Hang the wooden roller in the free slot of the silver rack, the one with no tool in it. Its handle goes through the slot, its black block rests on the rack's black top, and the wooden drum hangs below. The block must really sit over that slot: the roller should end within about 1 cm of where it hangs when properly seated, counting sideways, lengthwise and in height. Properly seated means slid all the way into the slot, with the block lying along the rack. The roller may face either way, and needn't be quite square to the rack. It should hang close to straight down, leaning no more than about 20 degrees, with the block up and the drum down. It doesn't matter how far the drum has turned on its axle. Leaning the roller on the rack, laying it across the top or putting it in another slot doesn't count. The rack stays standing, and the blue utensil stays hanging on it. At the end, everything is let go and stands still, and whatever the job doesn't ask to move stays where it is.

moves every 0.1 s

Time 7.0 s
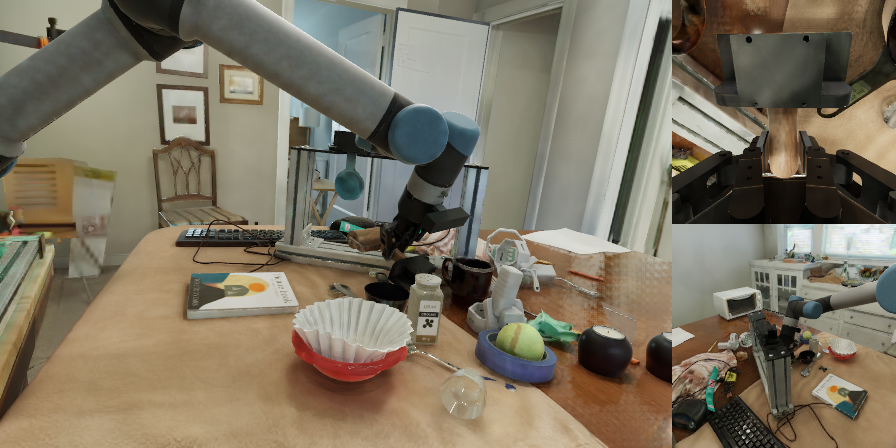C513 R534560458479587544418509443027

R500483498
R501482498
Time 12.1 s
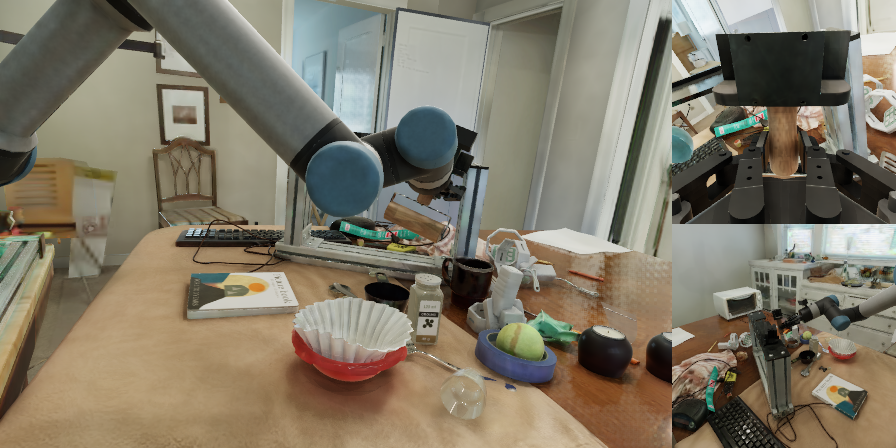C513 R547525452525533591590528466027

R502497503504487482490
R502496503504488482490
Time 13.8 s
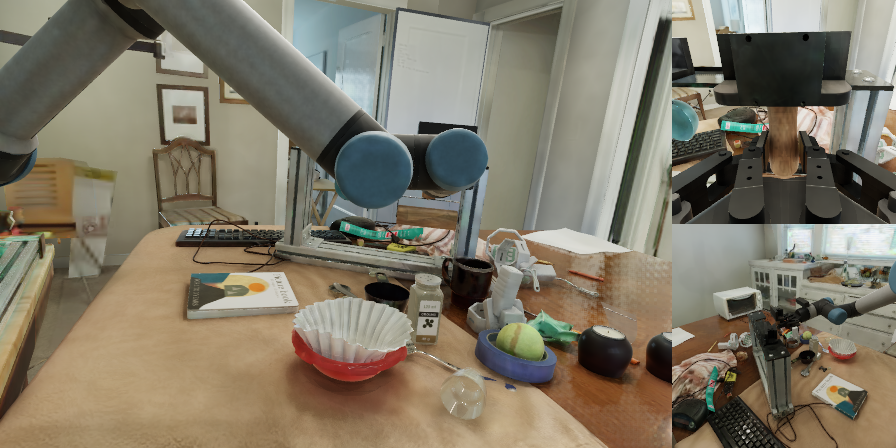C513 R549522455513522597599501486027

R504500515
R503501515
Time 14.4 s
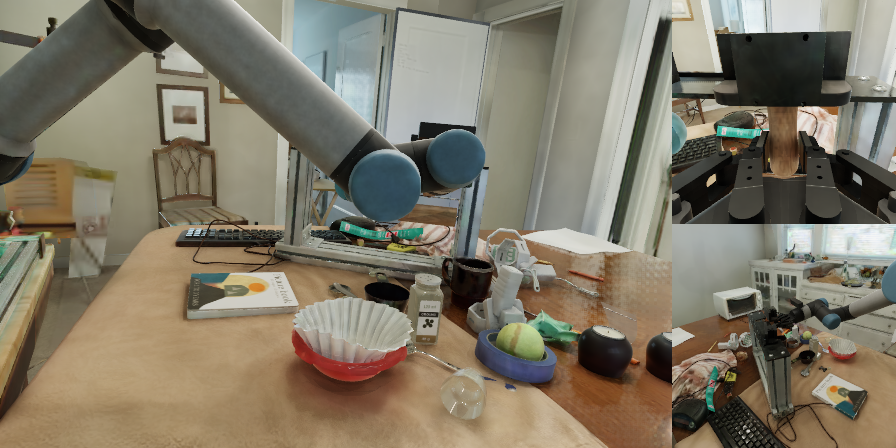C513 R550522462513522597599501486027

R503501515
R502501510
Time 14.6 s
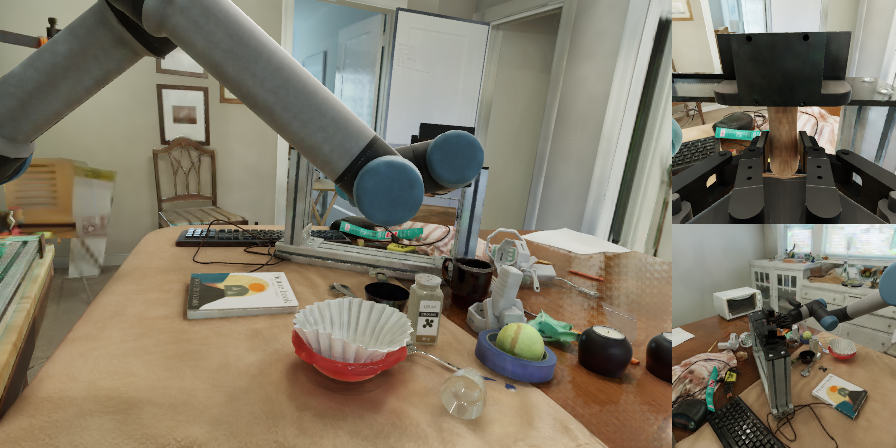C513 R551522465513522597599501486027

R502501509
R502501509
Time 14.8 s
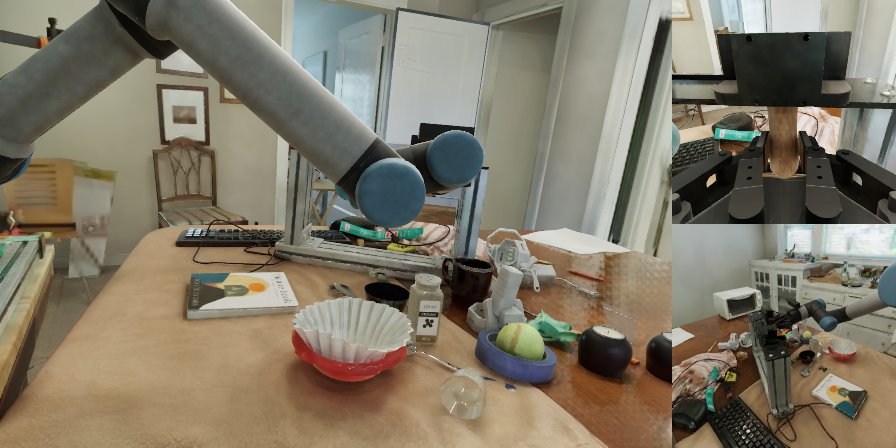C513 R551522466513522597599501486027

R503501510
R502501509
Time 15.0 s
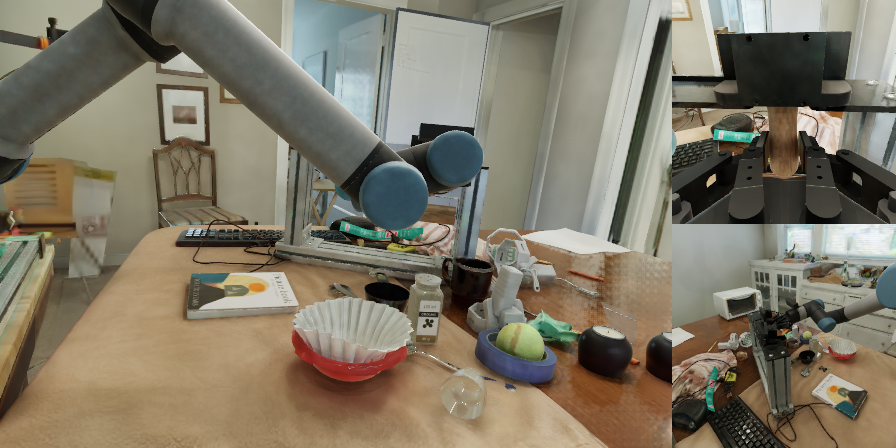C513 R552522468513522597599501486027

R502501508
R501501509
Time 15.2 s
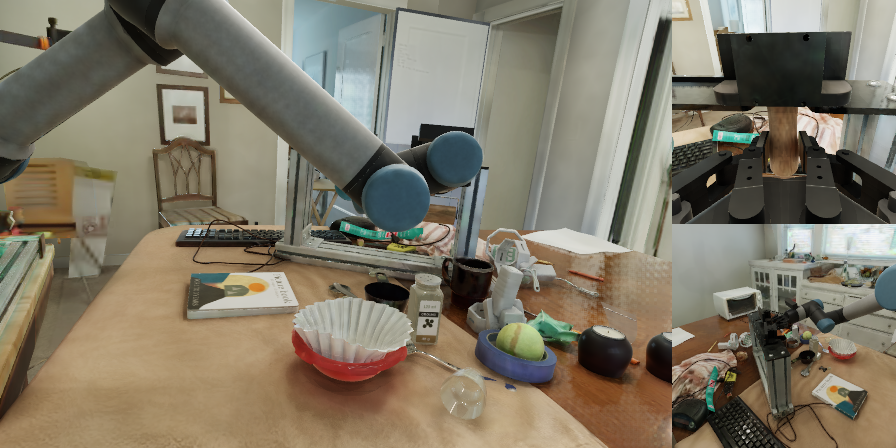C513 R552522469513522597599501486027

R502500508
R501501507
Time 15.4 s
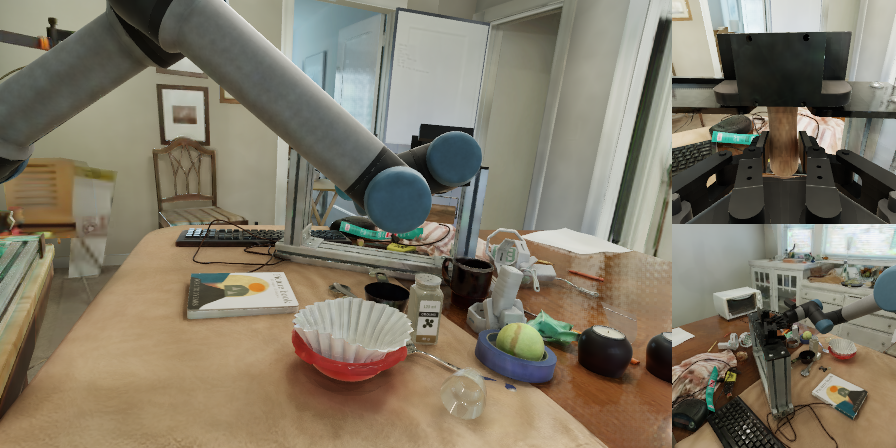C513 R552522471513522597599501486027

R502501506
R501501506
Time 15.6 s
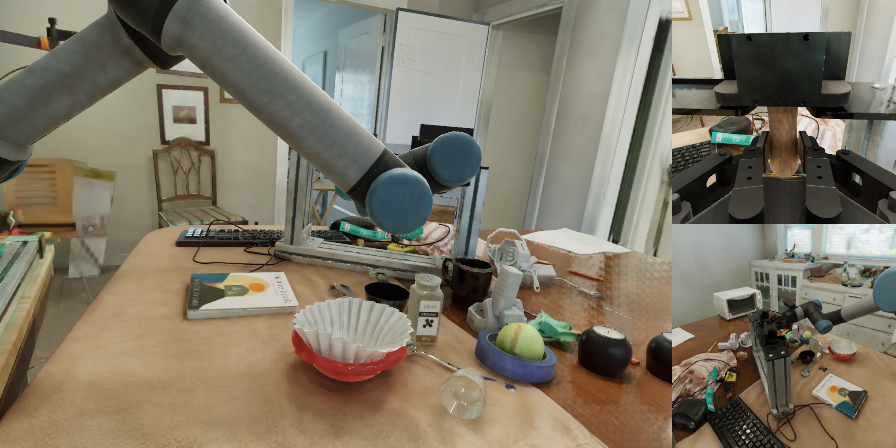C513 R553523471513522597599501486027

R501500506
R501500505
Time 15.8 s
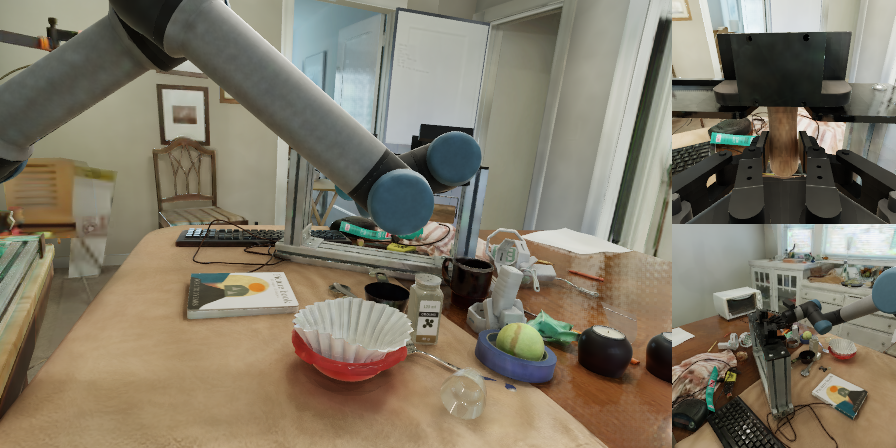C513 R553522472513522597599501486027

R501501505
R501501504
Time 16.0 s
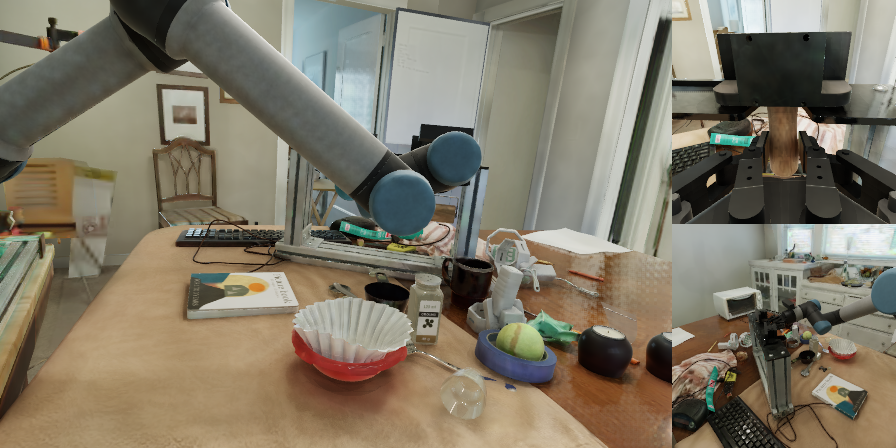C513 R553523473513522597599501486027

R500501504
R501501503
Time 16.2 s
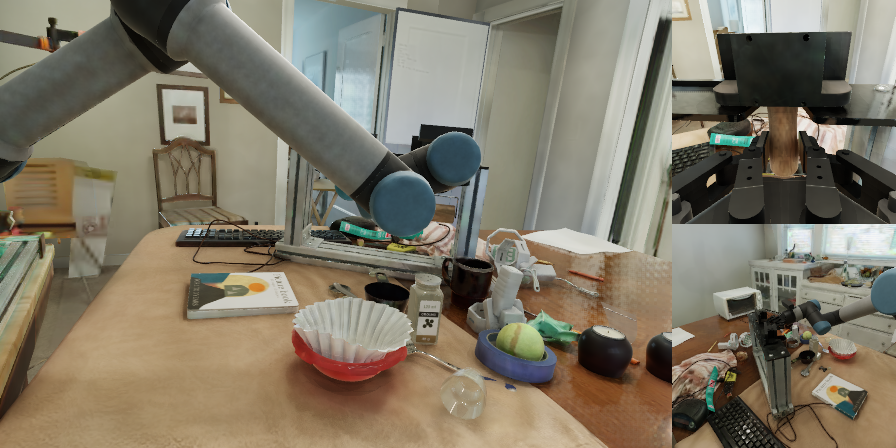C513 R553523473513522597599501486027

R501501503
R501501503
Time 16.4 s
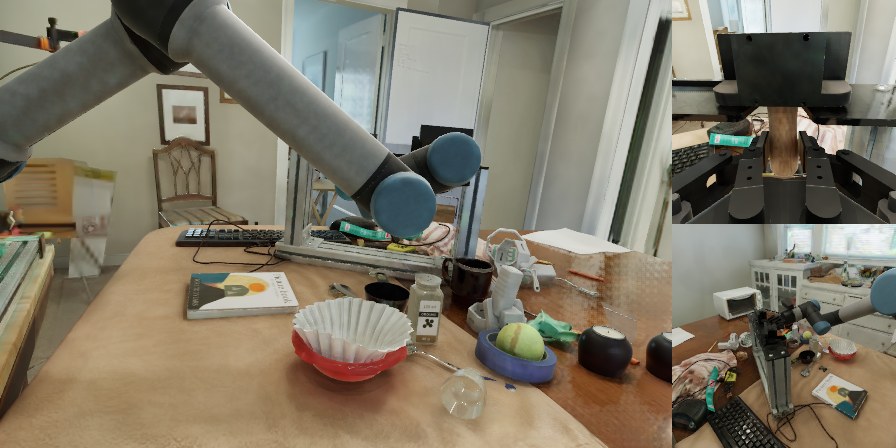C513 R553523474513522597599501486027

R500501504
R501501504
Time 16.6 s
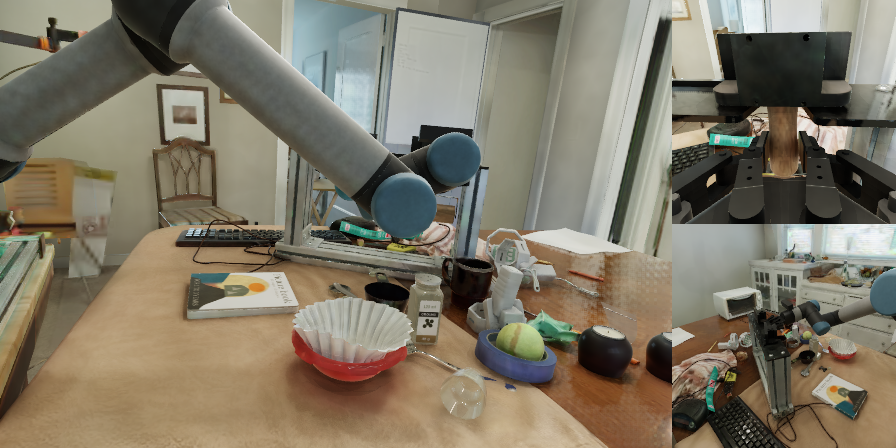C513 R553523474513522597599501486027

R501501504
R501501504
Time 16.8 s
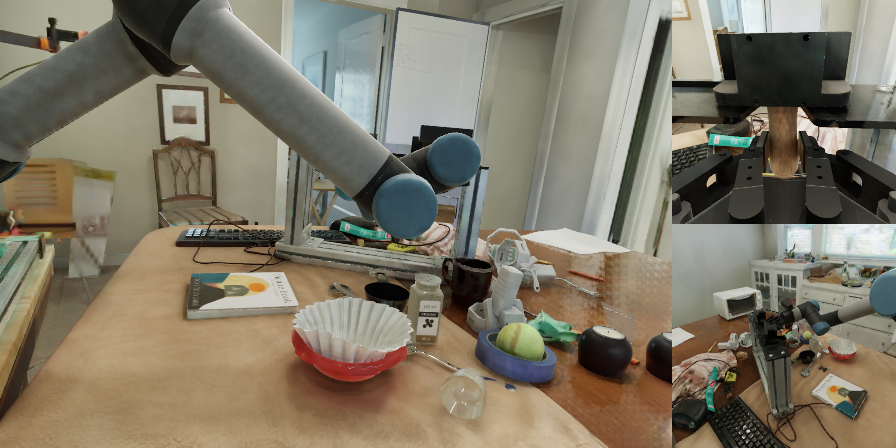C513 R553523475513522597599501486027

R500501504
R501501504
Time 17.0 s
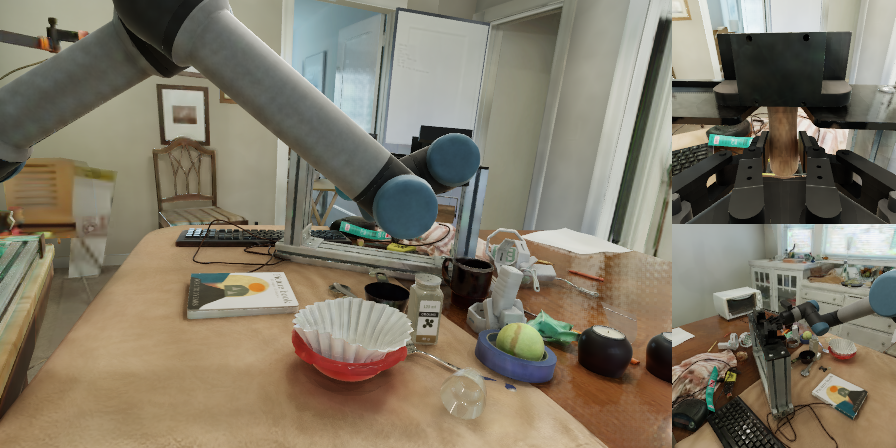C513 R553523475513522597599501486027

R501501503
R500501502
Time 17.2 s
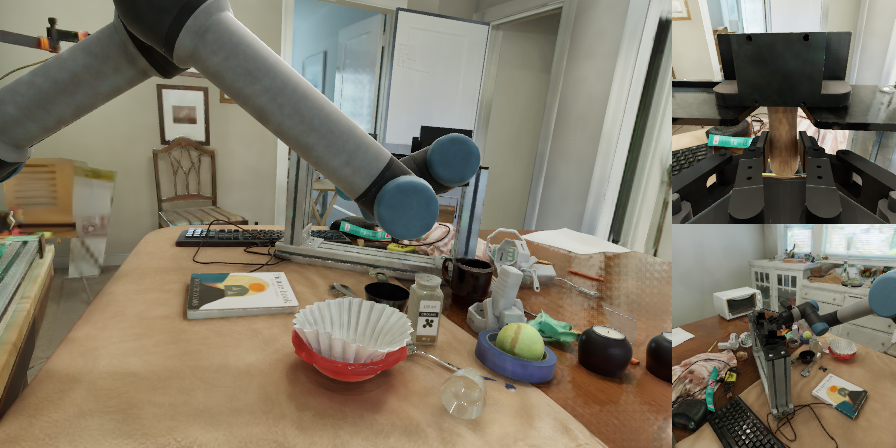C513 R554523476513522597599501486027

hold
hold
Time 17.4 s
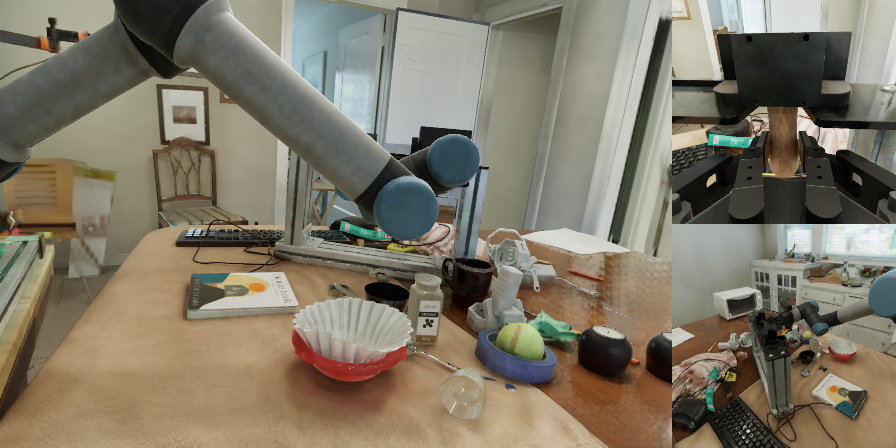C513 R553523476513522597599501486027

hold
hold
hold
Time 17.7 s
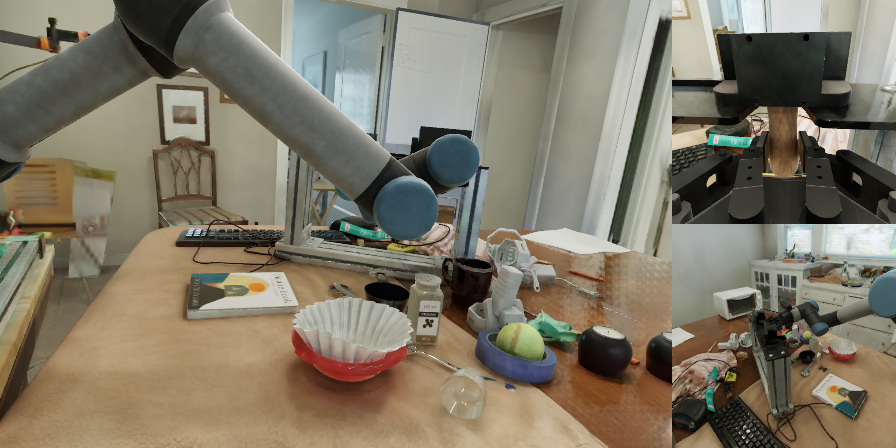C513 R553523476513522597599501486027

R500500500501500500516
R500499500501500500516
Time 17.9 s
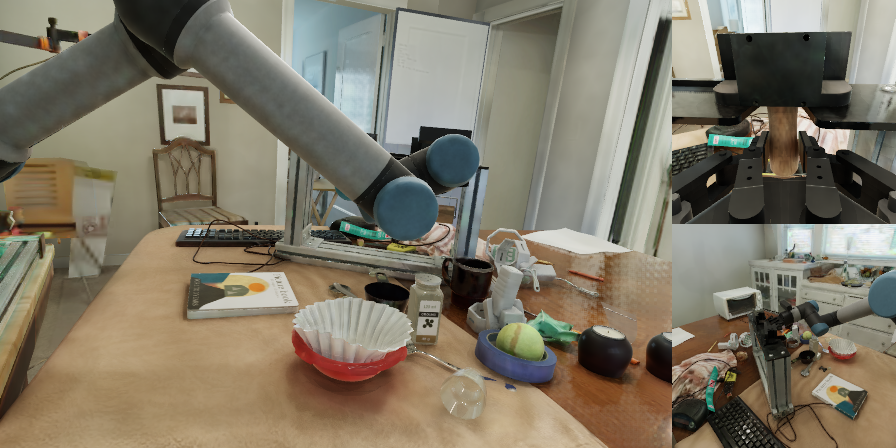C513 R553523476513522597599501486030

R500500500501500500516
R500500499500500501510
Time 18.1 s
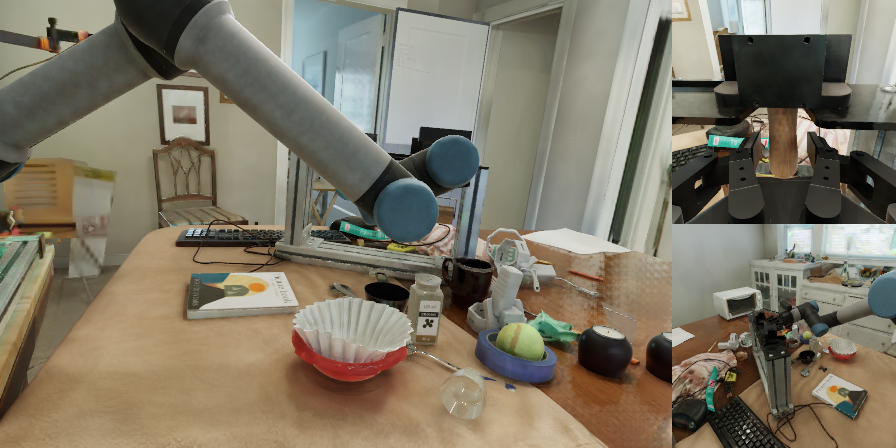C513 R553523476513521597599501486042

hold
hold
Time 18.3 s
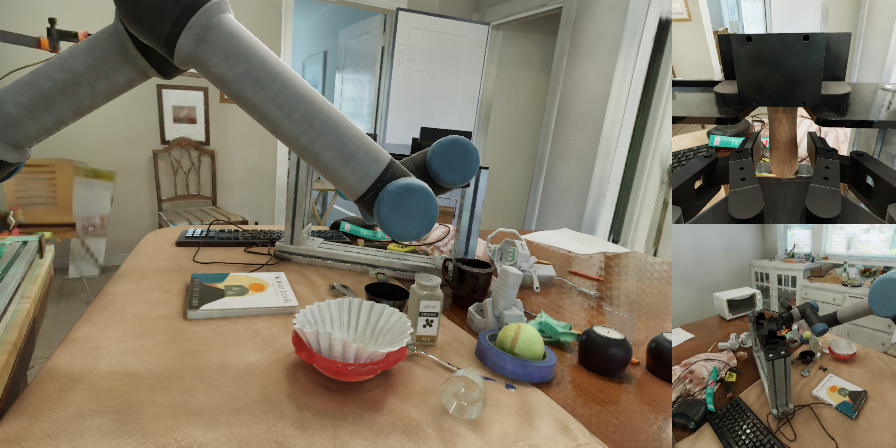C513 R553524476513522597599502486043

R500499494
R499499488
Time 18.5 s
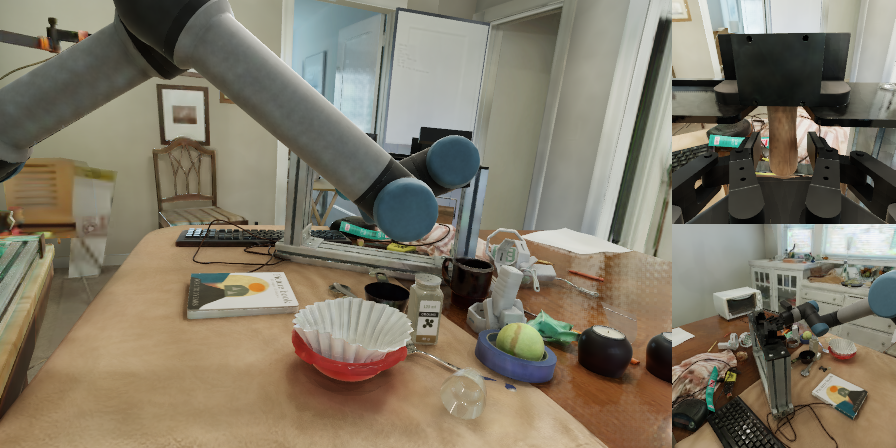C513 R553524475513522597599502486043

R498499485
R498498486
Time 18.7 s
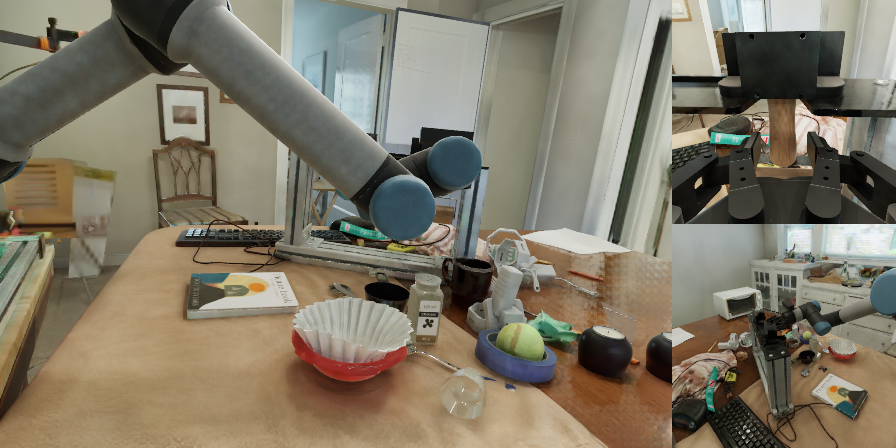C513 R553524472513522597599502486043

R498498486
R498498486
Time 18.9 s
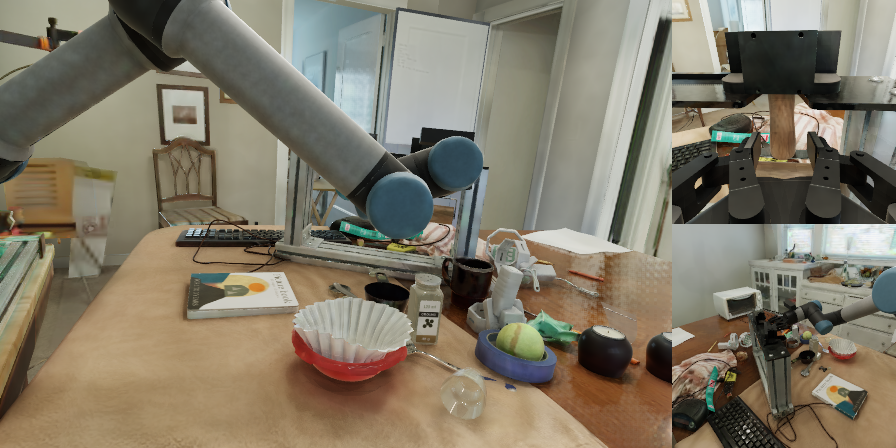C513 R553524470513522597599502486043

R498497486
R498496487
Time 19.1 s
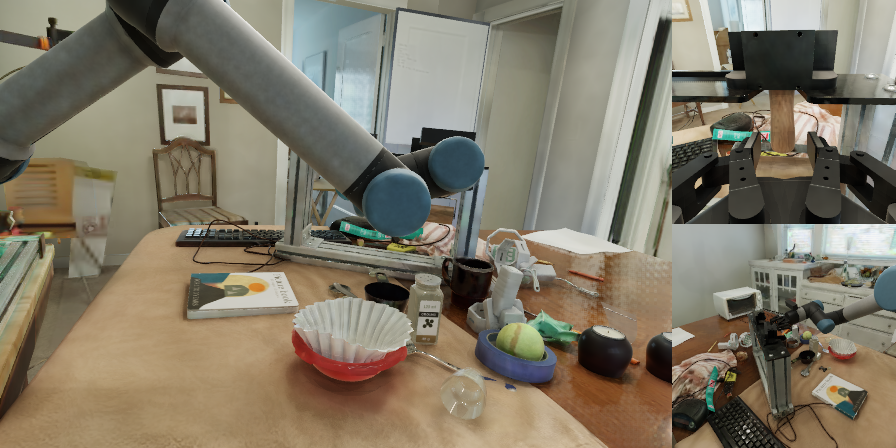C513 R552524468513522597599502486043

R499496490
R499496491
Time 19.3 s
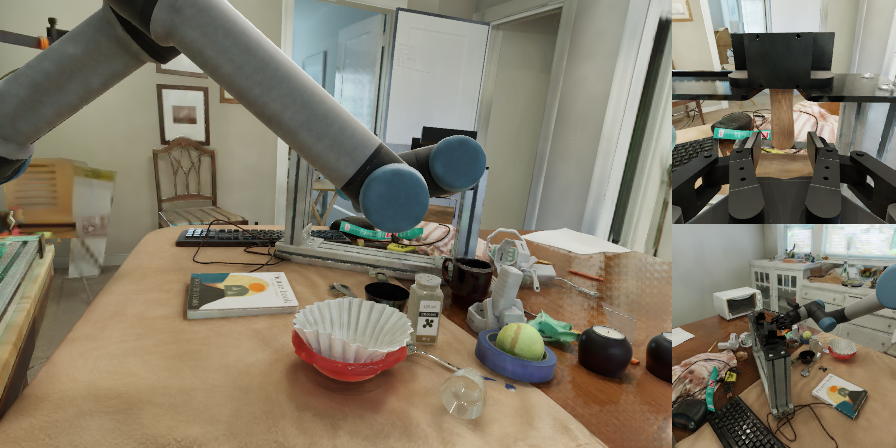C513 R552524466513522597599502486043

R499496491
R498495491
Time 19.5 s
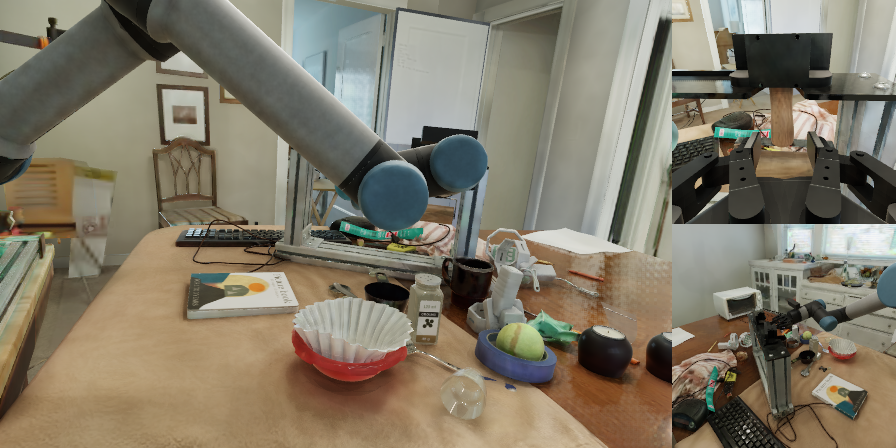C513 R552523464513522597599502486043

R498493491
R498491490
